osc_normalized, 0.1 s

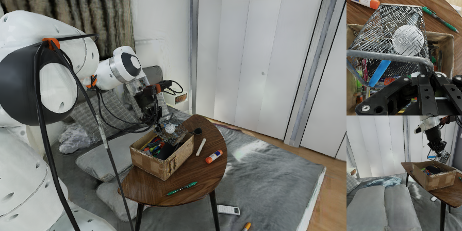R 446 102 193, 1 -44 -90, -99 -10 3, 5. Camera -52 -343 590, 72 53 -45, 57 -82 -5

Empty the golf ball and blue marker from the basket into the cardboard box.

[-0.018, -0.005, -0.003, -0.004, 0.008, 0.015, 0.99]
